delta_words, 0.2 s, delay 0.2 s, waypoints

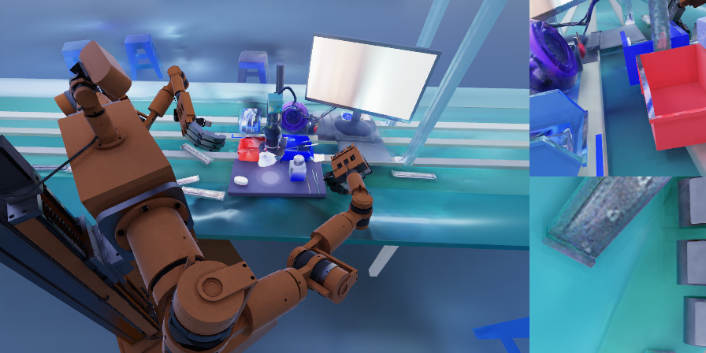R 365 844 745, 48 81 -33, -75 19 -64, 50, tips -132 -50 134, -146 -105 130, -127 -136 130, -104 -162 117. L -246 743 1032, 75 37 55, 66 -31 -68, 121, tips -131 38 143, -217 178 106, -191 209 105, -162 233 93. Camera 845, 0 72 69, 100 0 0

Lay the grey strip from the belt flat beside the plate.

R right 1 down 2 away 3 close 10t501499499i503503499m510509498r510509499 L right 0 tipaway 0t500500500i500500500m501500501r501499501
